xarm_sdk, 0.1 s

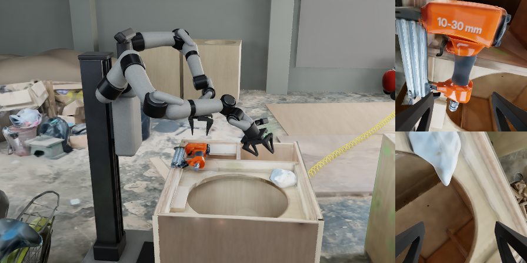R 594 -208 887, 52 10 -85, 76 -51 41, 75. L 313 30 872, -5 -14 -99, 98 21 -8, 63. Camera 478 -1755 1533, -9 93 -34, 100 10 0
right.set_servo_cartesian([594.1, -207.6, 887.5, 154.5, -19.9, 65.1])
right.set_gripper_position(709)
left.set_servo_cartesian([312.5, 30.1, 872.0, -175.7, 7.4, 102.5])
left.set_gripper_position(597)

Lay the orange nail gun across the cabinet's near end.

finish()
